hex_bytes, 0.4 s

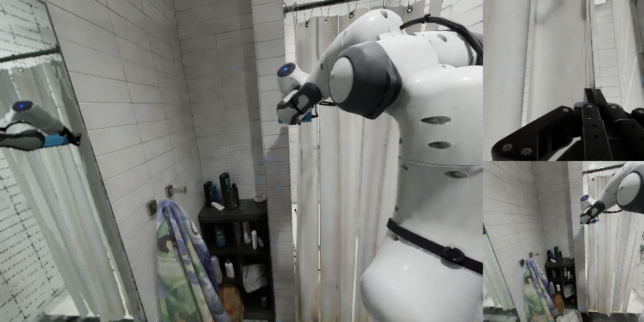R 279 96 983, 33 61 72, -90 -2 43, 1. Camera 757, -3 26 96, 99 11 0

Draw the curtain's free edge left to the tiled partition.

81184D7E8800800800FFE
